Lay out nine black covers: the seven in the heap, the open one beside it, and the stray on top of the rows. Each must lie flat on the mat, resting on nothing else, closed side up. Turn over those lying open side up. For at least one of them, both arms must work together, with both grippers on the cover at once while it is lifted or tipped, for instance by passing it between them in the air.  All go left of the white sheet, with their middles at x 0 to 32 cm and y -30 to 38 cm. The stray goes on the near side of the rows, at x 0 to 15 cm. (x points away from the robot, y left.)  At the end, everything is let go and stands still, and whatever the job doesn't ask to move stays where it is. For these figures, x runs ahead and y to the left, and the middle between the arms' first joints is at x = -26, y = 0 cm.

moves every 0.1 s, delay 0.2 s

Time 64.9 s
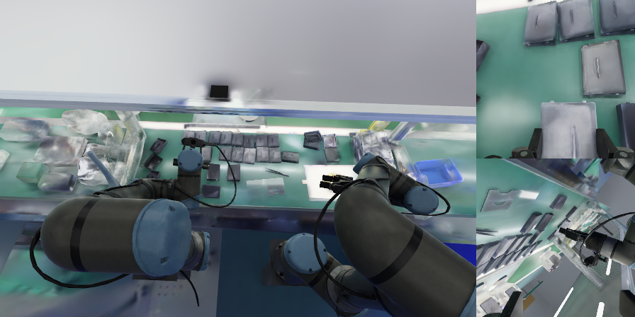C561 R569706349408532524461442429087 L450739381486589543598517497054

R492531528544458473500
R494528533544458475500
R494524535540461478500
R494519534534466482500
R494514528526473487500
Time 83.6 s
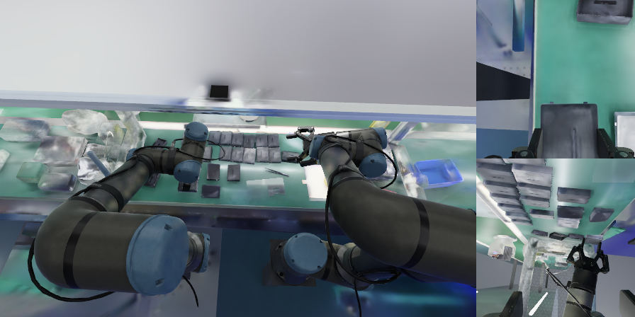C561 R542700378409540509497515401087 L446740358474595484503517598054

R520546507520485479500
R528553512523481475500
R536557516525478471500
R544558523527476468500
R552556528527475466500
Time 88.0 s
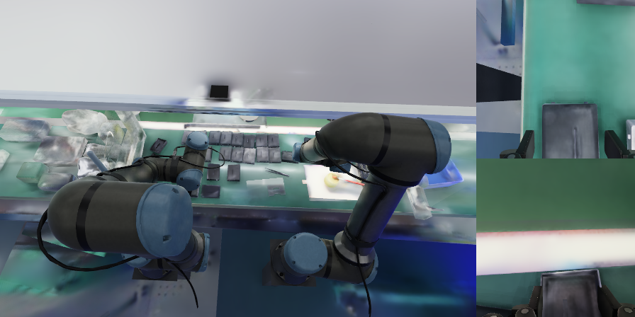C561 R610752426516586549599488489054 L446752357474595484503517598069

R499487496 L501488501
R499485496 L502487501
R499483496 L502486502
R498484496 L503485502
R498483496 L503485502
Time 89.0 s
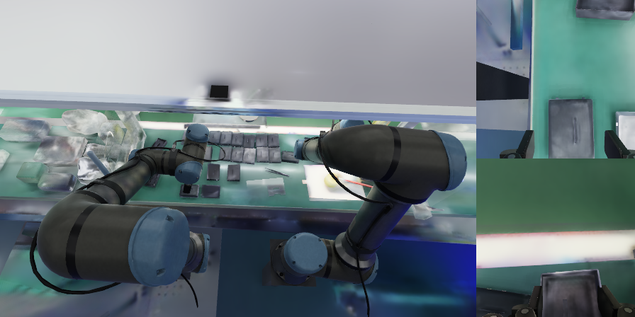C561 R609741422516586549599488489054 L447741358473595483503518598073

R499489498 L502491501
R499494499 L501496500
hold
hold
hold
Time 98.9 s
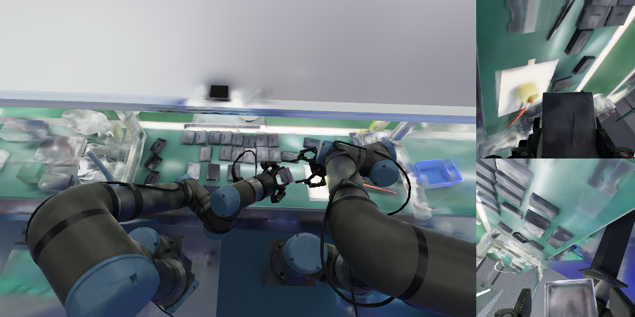C561 R548707357412548499525545415074 L541701352564556553471453584054

L473527537498493515490
L462535545497492520490
L451541551495491524490
L440544552494490528490
L428545550491491531490
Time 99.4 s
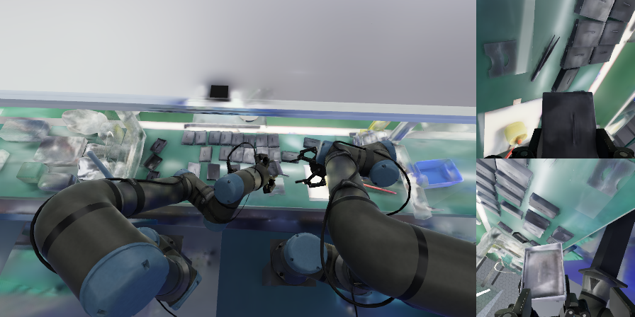C561 R548707357412548499525545415074 L528713367543571556475450583054

L418545544488492532490
L410542536485493533490
L405538526483495533490
L403531517480497532490
L404525508477498530490
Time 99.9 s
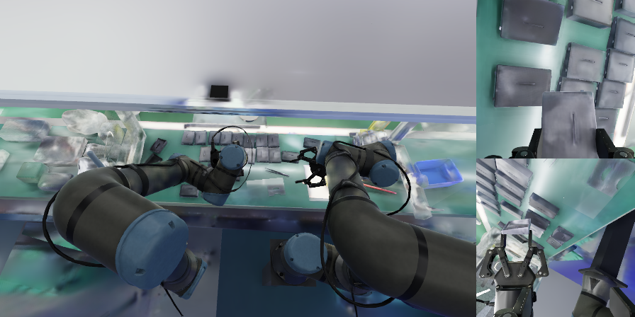C561 R548707357412548499525545415074 L492733387495590544489456589054

L408518500476499527490
L413511493475500524490
L421505489475502520490
L431500487476502517490
L442498486478502513490
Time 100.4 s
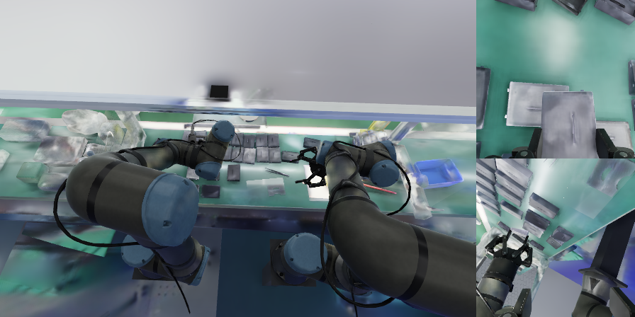C561 R548707357412548499525545415074 L451741387456589510501490599054

L453496487481501510490
L466496490486501507490
L479497494491501504490
L491498498496501502490
L497499500
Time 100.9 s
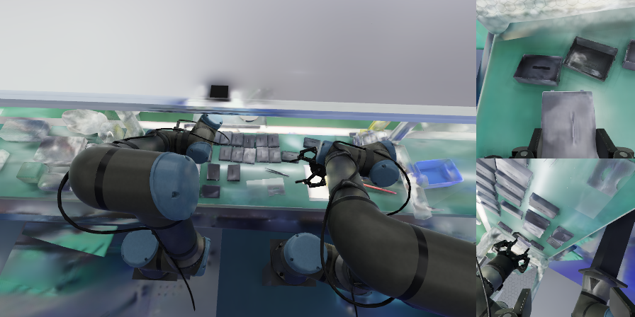C561 R548707357412548499525545415074 L432739382443581489503515599054

hold
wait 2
R501502501501499498500
R505511503503495495500
R510523507506490489500
R517535513509486484500
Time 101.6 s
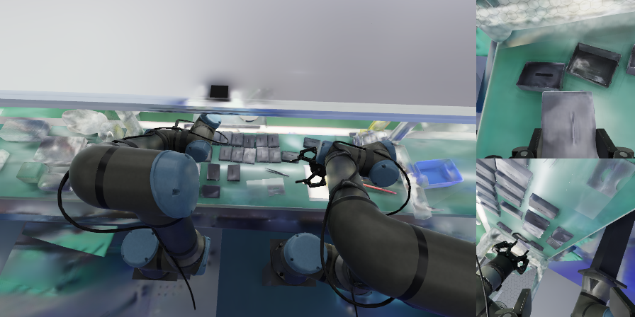C561 R548708357413550498528546415074 L430739382442581487503518598054

R523544521512483478500
R531550531514481475500
R537553542515479472500
R542553552517479470500
R544549561518480468500
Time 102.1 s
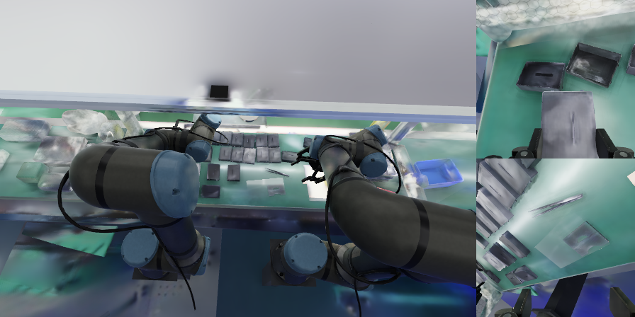C561 R560728368437577489564543436074 L430739382442581487503518598054

R544542568519483468500
R541533572518485470500
R537524570517487472500
R531516565516490475500
R524509555514493479500
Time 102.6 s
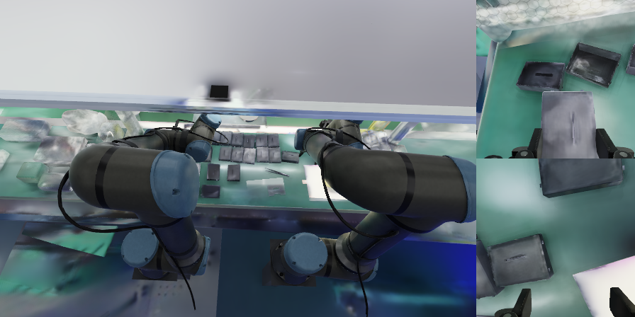C561 R579745397483598503593517466074 L430739382442581487503518598054

R517504542510495485500
R510502527506496491500
R505501512503498496500
R501501503
hold
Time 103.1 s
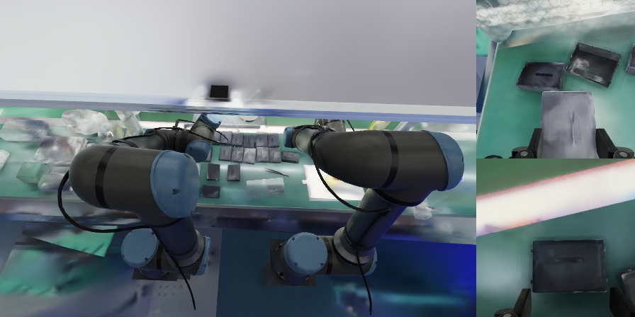C561 R587747414504598517597500475074 L430739382442581487503518598054

hold
hold
L500506500
L499511500
L498516499
L497516498
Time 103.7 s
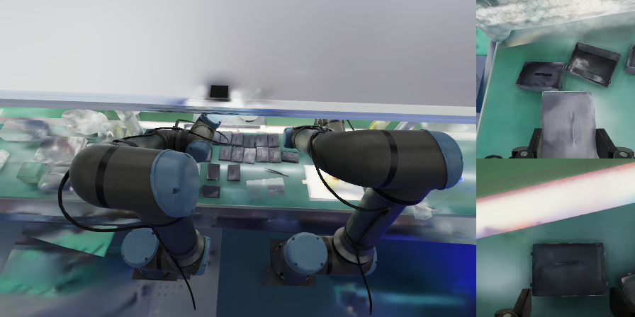C561 R587748414505598517597500475074 L430741382442581488503518598054

L496517498
L496517498
R501502503502500500500 L496515498
R501504505505500499500 L497514498
R502507509509500498510 L497511498
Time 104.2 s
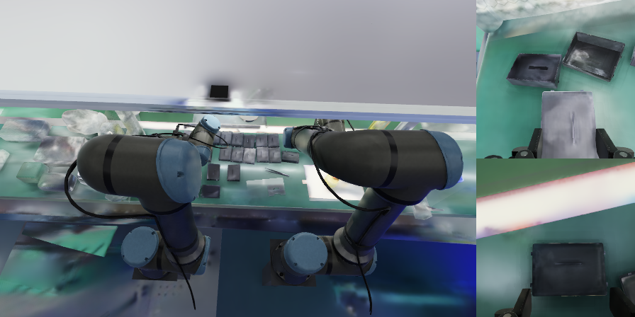C561 R587748414505598518597500475074 L429748382442581488503518598054

R503509510511500497510 L498510498
R503511510510500498513 L498506499
R503512509508500498500 L499503499
R502512506504500499500 L499501499500500500515
R501512505 L499500499500500500515
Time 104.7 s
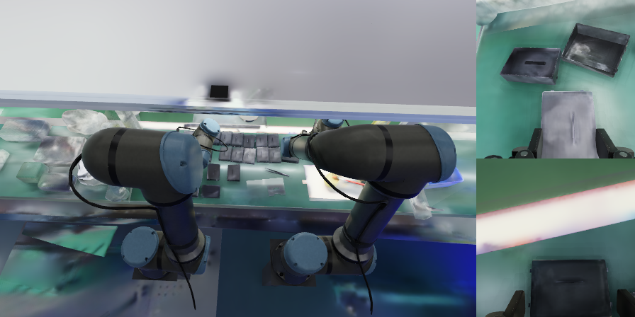C561 R588751419508594532597500475087 L429751382442581488503518598054

R500510503 L499500499500500500515
R501509503 L499500499500500500506
R501505502 L501496499
R500502501 L503492500
R500500501500499500482 L504488501
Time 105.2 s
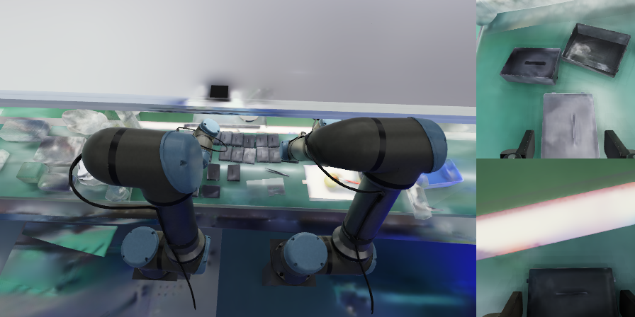C561 R589755420508594533597500475087 L428751382442581488503518598068

R500500500500499500482 L505487502
R500500500500500500483 L504487502
R500501500500500500492 L504488501
R500501500500500500492 L504491501
R500496499500500500492 L505489501
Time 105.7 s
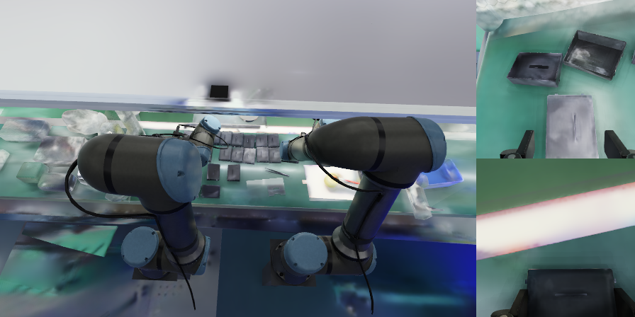C561 R589755420508594533597500475077 L430746382442580487503518598068

R500491498 L505487502
R499487496 L505485502500500500505
R499486496 L505486502500500500505
R498486494 L505486501500500500506
R499485494 L505486501
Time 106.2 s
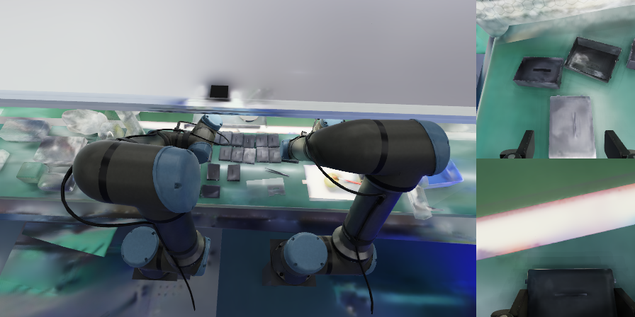C561 R589753420508594533597500475077 L431741382442580487503518598071

R499490496 L504491501
R500495499 L502496501
hold
hold
R474499505500493500490
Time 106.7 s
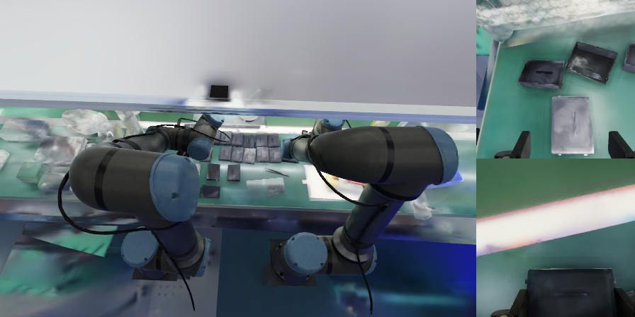C561 R588748418508594533597500475077 L433737382442580487503518598075

R426498512500481500490
R406498513500476500490
R436498507500485500490
R481499501500496500490
hold
hold
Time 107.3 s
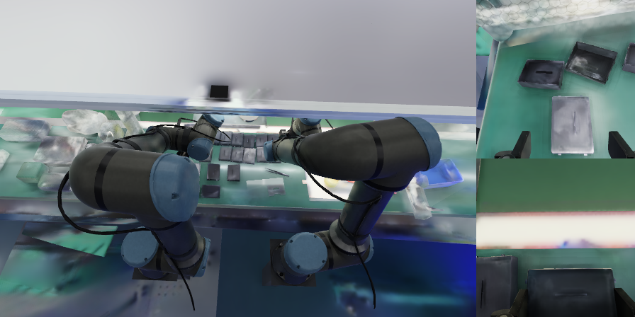C561 R563748422501594534600500496077 L433737382442580487503518598075

hold
R500504500
R500508501
R500512501
R500514501
R500510500
R500508500
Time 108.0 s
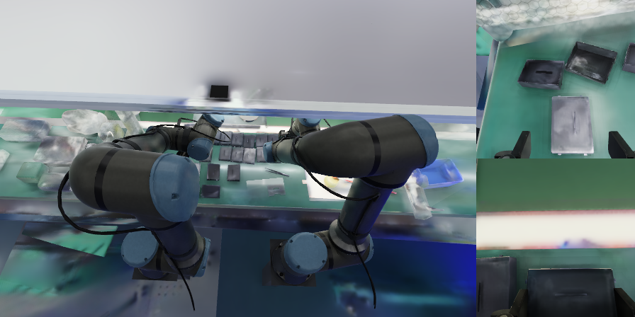C561 R563751422501594534600500496077 L433737382442580487503518598075

R501507500
R501509501
R501508501
R500505500
R500502500
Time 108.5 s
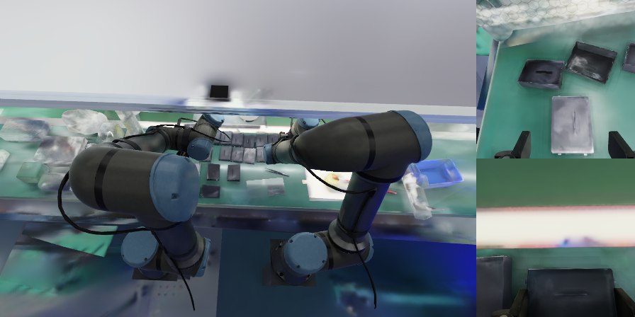C561 R564754423501594534600500496077 L433737382442580487503518598075

R499501500500500500514
R499501500500500500510
R500501500500500500510
hold
R500497499
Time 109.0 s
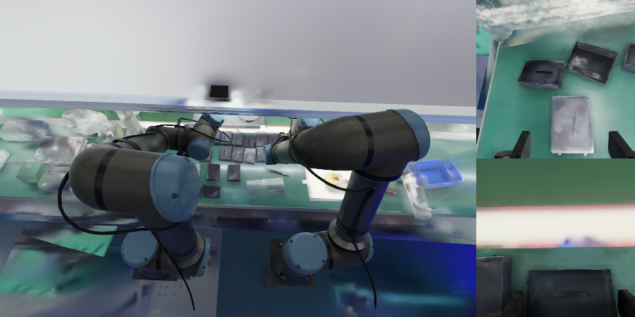C561 R563754423501594534600500496087 L433737382442580487503518598075

R500492498
R500487498
R500484498
R500484498
R499483498
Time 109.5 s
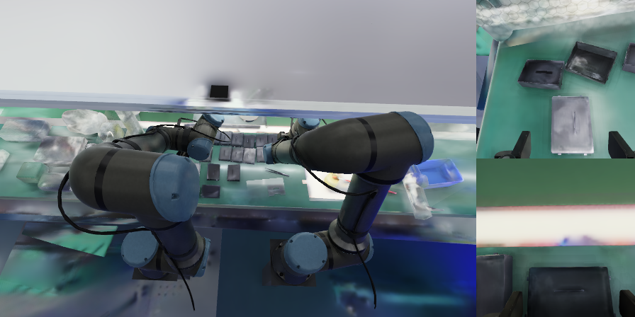C561 R564751422501594534600500496087 L433737382442580487503518598075

R499489499
R499494500
hold
hold
hold
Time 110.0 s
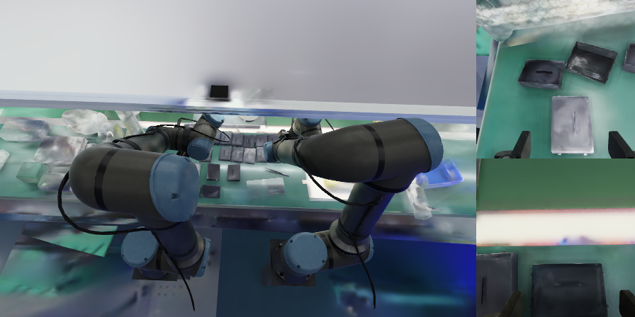C561 R563748421501594534600500496087 L433737382442580487503518598075

R507499499
R526500492501498499500
R552501481501497498500
R572502467501496497500
R581501458502496496500
R580501451502495496500
R572501450502496496500
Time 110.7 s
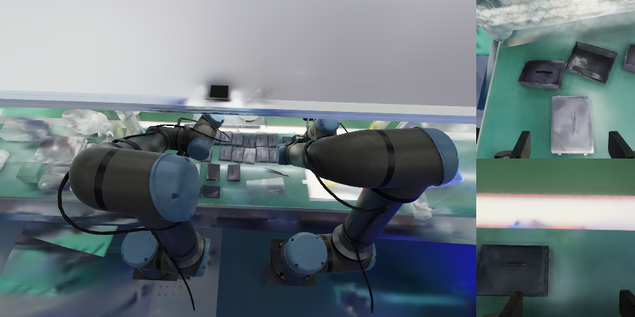C561 R586748411503593536600497500087 L433737382442580487503518598075

R556501456501497496500
R535501470501498497500
R515500486
R504500496
hold
